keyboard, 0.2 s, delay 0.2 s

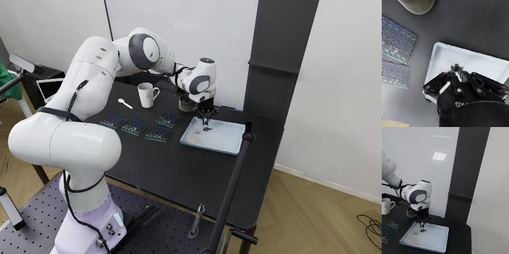R 63 818 1044, -1 100 0, 100 1 -4, 17. Camera 862, -1 63 78, 100 1 0

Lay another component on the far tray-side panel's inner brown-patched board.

> a30 r1 w12 q19 x17
